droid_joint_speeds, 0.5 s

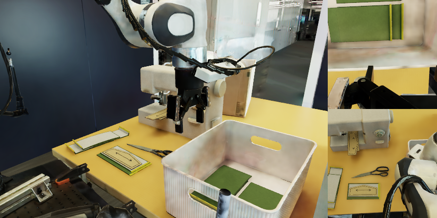R joints -59 14 45 -125 -18 135 -97, 540 -150 218, 1 -5 -100, -100 -9 -1, 88. Camera 73 -566 493, 63 70 -33, 75 -66 0

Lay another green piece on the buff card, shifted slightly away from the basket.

[0.07, 0.30, -0.21, 0.14, -0.23, 0.11, 0.00, 0.00]
